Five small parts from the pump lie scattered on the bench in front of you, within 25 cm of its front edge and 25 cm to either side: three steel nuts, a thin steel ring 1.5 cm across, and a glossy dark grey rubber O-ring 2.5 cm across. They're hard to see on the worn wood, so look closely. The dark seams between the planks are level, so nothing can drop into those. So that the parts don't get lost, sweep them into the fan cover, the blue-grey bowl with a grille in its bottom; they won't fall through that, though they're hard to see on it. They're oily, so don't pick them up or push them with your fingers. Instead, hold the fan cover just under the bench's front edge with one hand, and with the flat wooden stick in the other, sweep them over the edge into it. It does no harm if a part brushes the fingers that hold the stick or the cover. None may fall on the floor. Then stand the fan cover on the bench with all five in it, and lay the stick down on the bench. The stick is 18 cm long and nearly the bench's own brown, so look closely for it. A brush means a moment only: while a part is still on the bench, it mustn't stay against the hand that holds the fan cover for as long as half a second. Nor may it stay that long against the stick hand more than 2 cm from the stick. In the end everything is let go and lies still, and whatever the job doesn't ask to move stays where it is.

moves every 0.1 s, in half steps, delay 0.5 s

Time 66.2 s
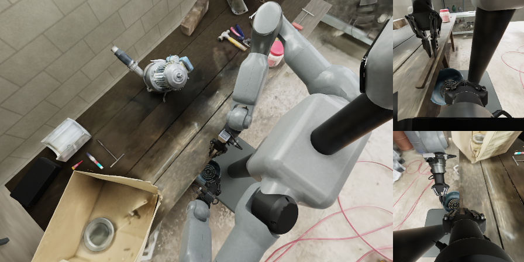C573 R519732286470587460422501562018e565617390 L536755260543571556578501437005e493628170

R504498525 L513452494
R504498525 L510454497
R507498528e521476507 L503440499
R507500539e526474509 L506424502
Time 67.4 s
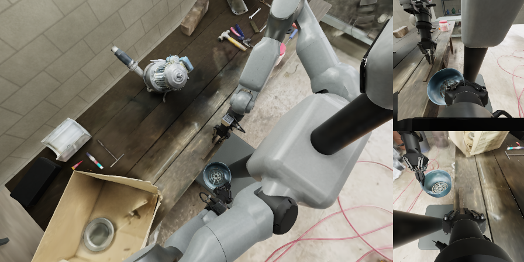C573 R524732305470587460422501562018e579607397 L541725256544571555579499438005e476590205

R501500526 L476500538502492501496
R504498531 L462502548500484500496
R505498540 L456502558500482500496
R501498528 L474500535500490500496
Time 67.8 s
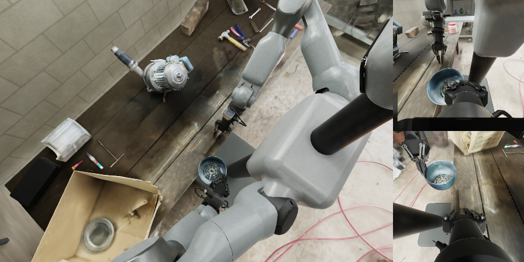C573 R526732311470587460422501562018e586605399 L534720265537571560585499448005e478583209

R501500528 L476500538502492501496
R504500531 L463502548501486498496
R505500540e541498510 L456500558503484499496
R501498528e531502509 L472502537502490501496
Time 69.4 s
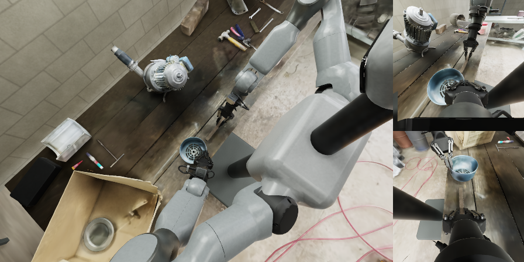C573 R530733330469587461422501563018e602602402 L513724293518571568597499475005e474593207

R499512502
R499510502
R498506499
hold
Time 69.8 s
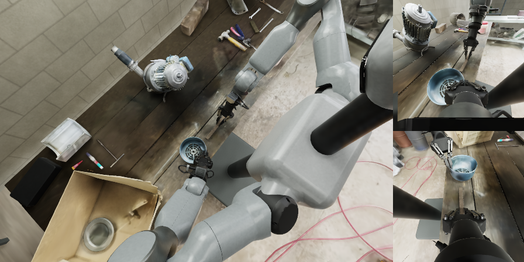C573 R530735332469587461422501563018e602603403 L512726294519571568597499474005e473595207

hold
hold
hold
hold
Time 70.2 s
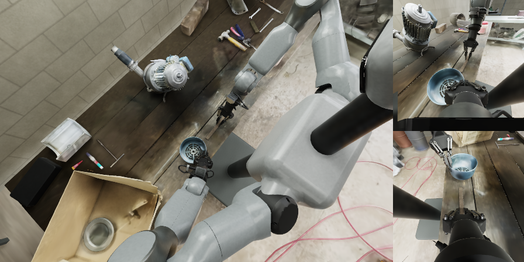C573 R530737332469586460422501563018e602604403 L512726294518571568597499475005e473595207

hold
hold
R501502503500502500528 L500500500500498500540
R501502503500502500528 L500500500500498500540
R502502501500500500523 L502498501500500500533
R500500500500500500507 L502498501500500500514
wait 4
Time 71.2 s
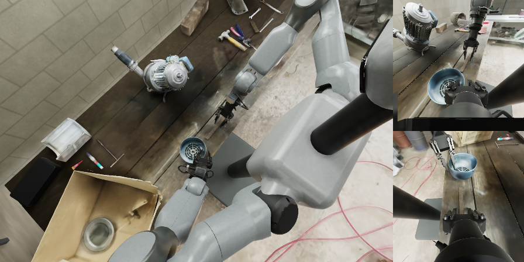C573 R530737332469586460423501563044e602604403 L512726294518571568597500475042e473596207

R499484502 L499484497
R501466503 L499468496
R504436508 L500440489
R507414511 L498420482
R503408516 L495418479
R503412516e584468490 L495424477
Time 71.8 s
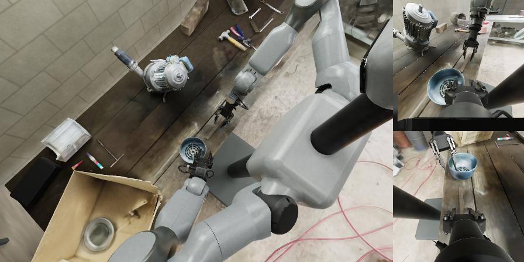C573 R530736332469587460423501563044e604603403 L512725294517571568597500476045e475592206

R500446513e555488494 L497458484
R492476504 L499488496
R498496499
hold
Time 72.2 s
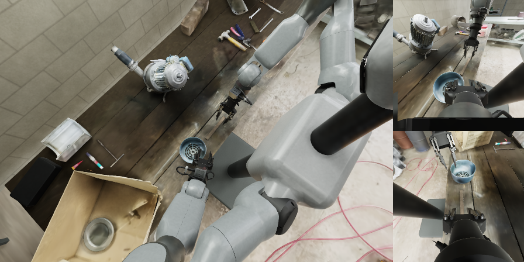C573 R533720334470587460422502563044e613596401 L511709290518571568597499475045e484577205

hold
hold
hold
hold
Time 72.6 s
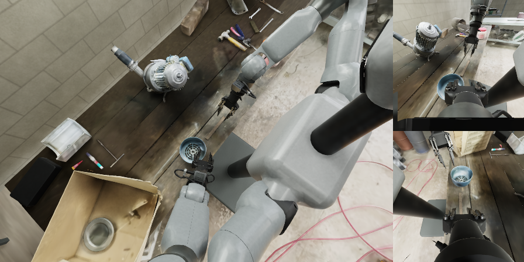C573 R533716335469586461423501563044e620594401 L510706289517571568597500476045e490569205

hold
hold
hold
hold
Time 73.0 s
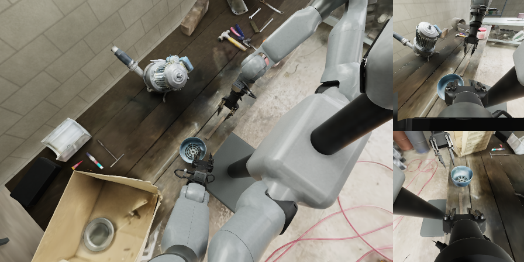C573 R533716335469586460423501563044e620594401 L511706289517571568597500475045e490569205

hold
hold
hold
hold
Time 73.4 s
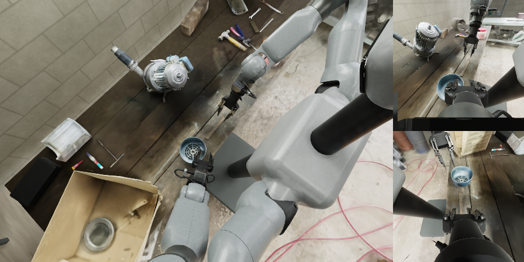C573 R533716335469586460423501563044e620594401 L511706289517571568597500475045e490569205

done
